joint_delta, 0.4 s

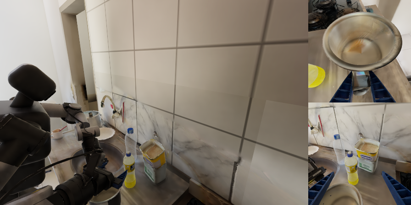R joints 39 -27 -64 -124 57 -67 31, 241 -409 255, 89 38 -27, 39 -92 -3, 101. L joints -81 17 -81 -94 -104 -29 -84, 220 -273 95, -13 -78 -61, -99 17 0, 27. Camera 16 -883 698, 66 69 -30, 73 -69 0

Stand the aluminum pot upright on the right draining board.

L496496498505500502501473
